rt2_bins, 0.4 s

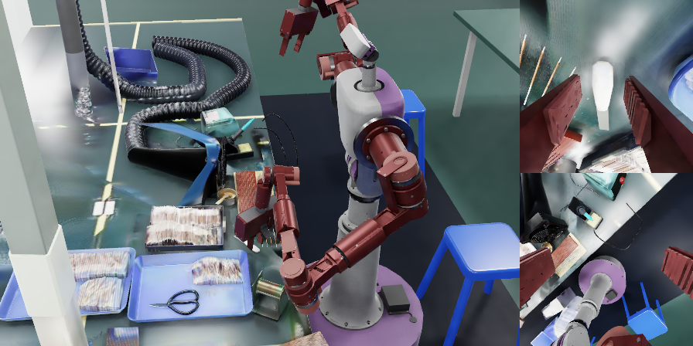R 179 -477 432, 27 -1 -96, -66 -73 -17, 92. L 372 138 34, 10 -14 -99, 81 59 0, 35. Camera 507 1560 1284, -9 -82 -56, -99 10 0

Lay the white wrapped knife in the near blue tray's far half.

0 128 128 128 128 128 128 0 130 126 115 128 128 128 155
